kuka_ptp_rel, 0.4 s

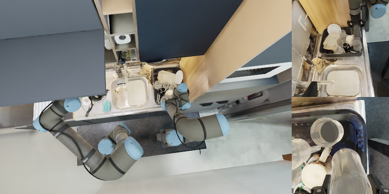R joints -85 -95 -142 -33 91 100, 359 -362 195, -1 0 -100, -100 9 1, 57. L joints -51 -69 -95 -126 52 138, 375 181 645, 17 -67 -73, -98 -3 -20, 88. Camera 43 -47 1572, 25 -3 -97, -12 -99 0

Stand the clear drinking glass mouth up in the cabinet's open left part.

R: PTP_REL {A1 0.01, A2 2.92, A3 0.89, A4 -3.78, A5 0.00, A6 0.01}
R: GRIP(16.3)
L: PTP_REL {A1 -2.64, A2 -2.50, A3 2.13, A4 -2.27, A5 0.60, A6 5.54}
